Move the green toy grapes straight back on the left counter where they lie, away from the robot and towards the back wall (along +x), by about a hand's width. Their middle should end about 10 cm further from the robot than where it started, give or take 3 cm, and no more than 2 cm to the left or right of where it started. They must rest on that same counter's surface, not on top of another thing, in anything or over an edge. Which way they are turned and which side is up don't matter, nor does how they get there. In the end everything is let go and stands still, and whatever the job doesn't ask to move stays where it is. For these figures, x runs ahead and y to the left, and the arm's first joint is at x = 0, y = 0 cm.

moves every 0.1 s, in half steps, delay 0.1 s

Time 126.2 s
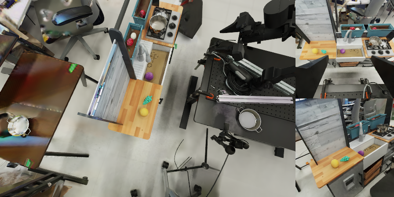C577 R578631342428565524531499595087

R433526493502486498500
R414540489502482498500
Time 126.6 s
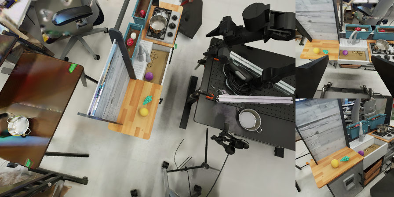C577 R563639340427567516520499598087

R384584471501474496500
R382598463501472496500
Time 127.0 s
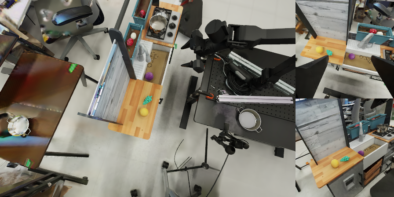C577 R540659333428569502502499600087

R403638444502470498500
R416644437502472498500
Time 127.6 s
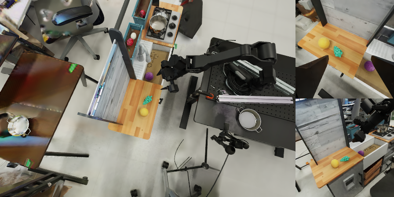C577 R520703315433572482474500596087

R486610450500480500500
R494592458500484500500
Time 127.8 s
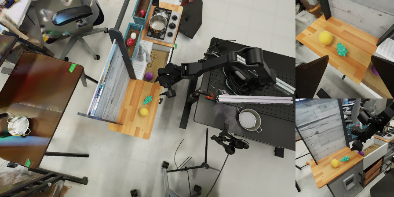C577 R519715310434572477466500594087

R498568470500488500500
R500538482498494500500
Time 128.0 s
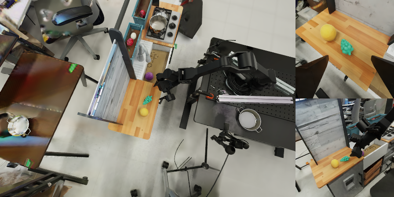C577 R519722307436572474462500593087

R498512492
hold
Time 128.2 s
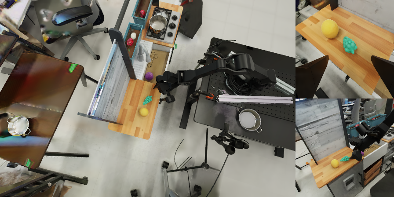C577 R519724306436572473461500592087

hold
hold
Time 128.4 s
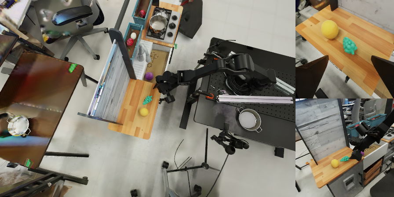C577 R519724306436571473461500592087

hold
R491508498500496500495
R483518497500492500495
R480522500500492500490
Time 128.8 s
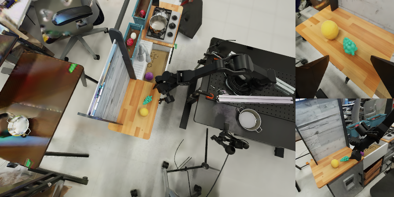C577 R517725305436571471459501591079

R482522500502492500494
R481522498500492500495
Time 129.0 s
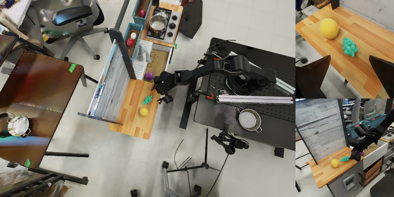C577 R515728306437572470457501590069

R481522498500492500492
R481522498500494500490
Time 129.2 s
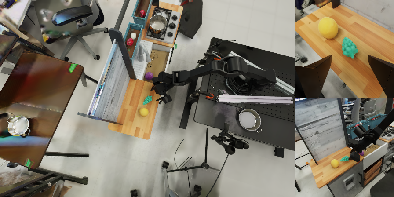C577 R514729305438571468455501589069

R482518500500494500500
R489514498
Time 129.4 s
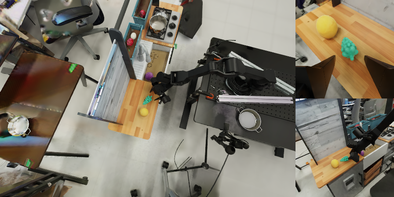C577 R512732305439571466453501588065

R491512496
R489514494
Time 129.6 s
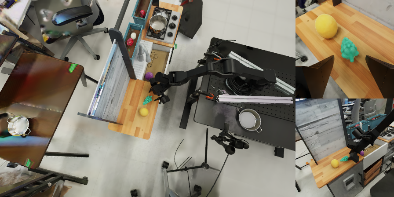C577 R511733305439571466452501588063

R487512495
R489514494
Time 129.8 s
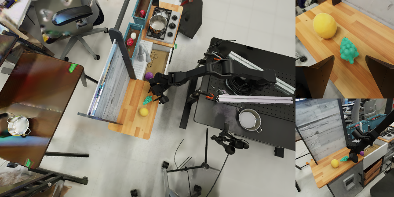C577 R510734304439571466452501588063

R491512496
R491512498
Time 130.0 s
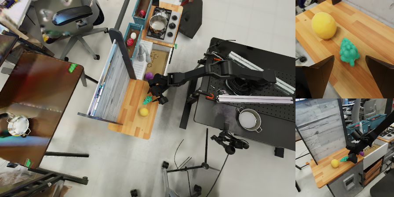C577 R509736304439571466452501588063

R493510497
R494506499
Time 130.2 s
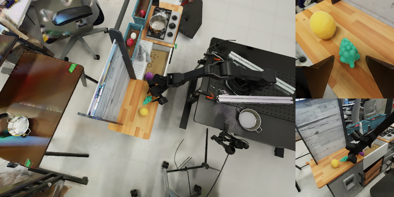C577 R508737303439571466452501588063

R496506499
R495508497
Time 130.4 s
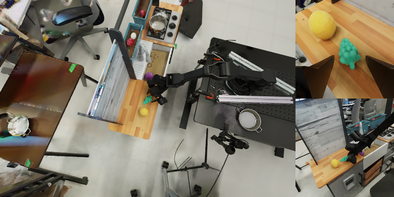C577 R507737303439571466452501588063

R496506499
R498504500
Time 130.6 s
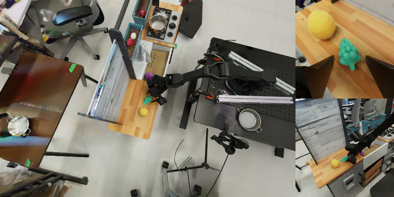C577 R507738303439571466452501588063

R498504498
R498502498500500500495
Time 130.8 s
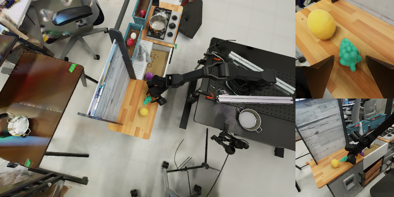C577 R507738303439571466452501588063

R500502500500500500495
R500502502500500500490
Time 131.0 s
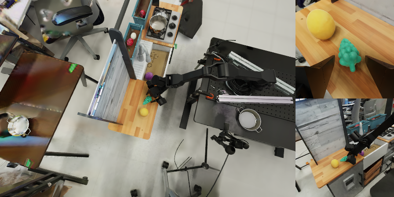C577 R507738303439571466452501588058

R500502502500500500490
R500498498500500500495
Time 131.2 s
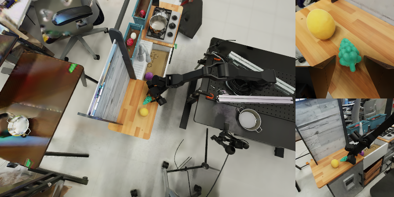C577 R507738303439571466452501588044

R500500500502500500490
R500500500500500500490
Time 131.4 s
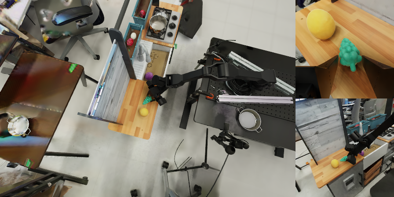C577 R507738303439572466452501588043

R500500500500500500490
R500502500500500500490
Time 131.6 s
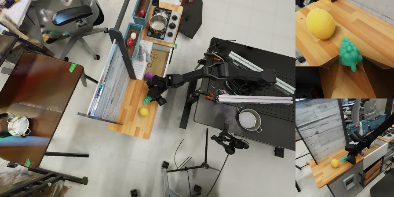C577 R507738303439572466452501588041

R500500500500500500495
R500500500500500500490
